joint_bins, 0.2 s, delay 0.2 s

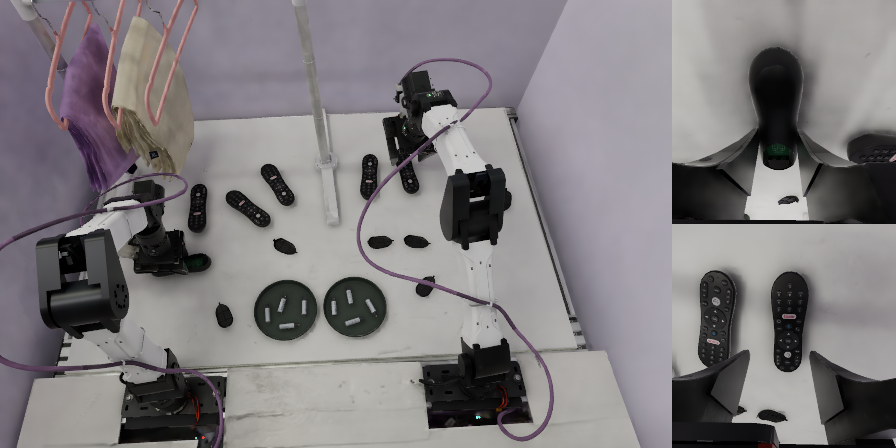R joints 8 142 134 -60 -1 0, 536 -227 79, 38 8 -92, 14 -99 -2, 65. L joints 7 101 59 -48 -8 -89, 298 329 20, 1 14 -99, 100 9 2, 41. Camera -166 -26 967, 50 -1 -86, -5 -100 -1

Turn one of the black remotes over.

128 129 129 127 129 128 195 128 128 128 128 129 129 77
